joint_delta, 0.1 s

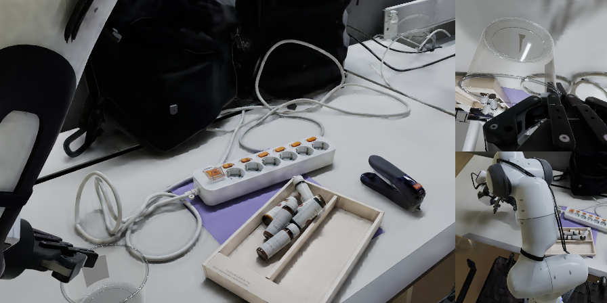R joints 30 46 14 -97 -49 104 146, 503 255 67, 12 -71 -70, 97 24 -8, 6. Camera 20 359 544, 67 -50 -55, -60 -80 0

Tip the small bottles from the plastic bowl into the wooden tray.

R506511496511488493503494
